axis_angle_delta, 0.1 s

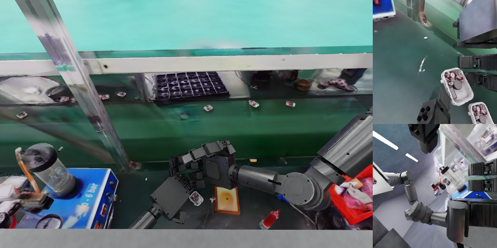R 308 19 293, -25 90 36, -14 -40 91, 73, tips -59 -51 145, -79 -134 144, -56 -154 142, -6 -90 64. L 311 55 47, 12 24 -96, 96 -27 5, 32, tips -57 89 123, -64 135 124, -35 144 124, -11 105 32. Base. Camera 59 2 755, 66 1 -75, 0 -100 0

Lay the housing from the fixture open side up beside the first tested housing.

right position: 0.0 0.0 0.0; rotation: 0.45 -0.41 0.79 0.1; gripper: 7.6; thumb: 0.0 0.0 0.0; index: 0.0 0.0 0.0; middle: 0.0 0.0 0.0; ring: 0.0 0.0 0.0
left position: -0.1 -0.1 -0.1; rotation: -0.78 0.59 0.20 1.3; gripper: 3.0; thumb: 0.0 0.0 0.0; middle: 0.0 -0.1 0.0
base: 0.0 0.0 0.0
